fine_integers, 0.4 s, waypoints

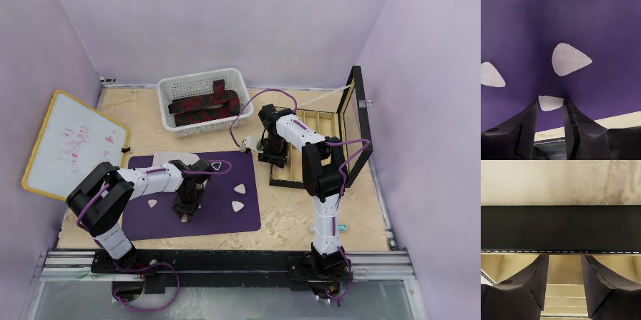R 377 -193 39, -2 -1 -100, 100 -7 -1, 34. L 160 135 15, -1 0 -100, -31 -95 1, 26. Camera -158 -18 990, 49 -2 -87, 3 -100 4
37678,-19275,3913,23019,21376,-338,3441,16028,13463,1457,30969,-4954,-173,2578

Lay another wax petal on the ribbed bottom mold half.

37800,-19238,7995,23019,21376,-313,3401,16441,12206,4583,31144,-3616,-182,1900
